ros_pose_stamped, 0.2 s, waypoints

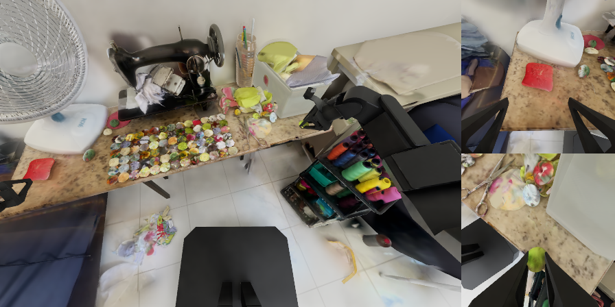R 604 -251 50, 27 42 -87, 83 -56 -1, 24. L 355 653 79, 76 22 -61, 28 -96 1, 99. Base. Camera 217 24 500, 50 0 -87, 0 -100 0
right_pose: {position: {x: 0.6037, y: -0.2513, z: 0.0498}, orientation: {x: -0.854, y: -0.453, z: -0.225, w: 0.124}}
right_gripper: {position: 0.0240}
left_pose: {position: {x: 0.3547, y: 0.6528, z: 0.0786}, orientation: {x: -0.888, y: -0.127, z: -0.439, w: 0.058}}
left_gripper: {position: 0.0993}
base: {forward: 0.0000, left: 0.0000, turn_left: 0.000}

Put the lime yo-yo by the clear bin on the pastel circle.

right_pose: {position: {x: 0.5939, y: -0.1912, z: 0.0498}, orientation: {x: -0.876, y: -0.410, z: -0.230, w: 0.111}}
right_gripper: {position: 0.0143}
left_pose: {position: {x: 0.3541, y: 0.6524, z: 0.0794}, orientation: {x: -0.886, y: -0.122, z: -0.443, w: 0.055}}
left_gripper: {position: 0.0992}
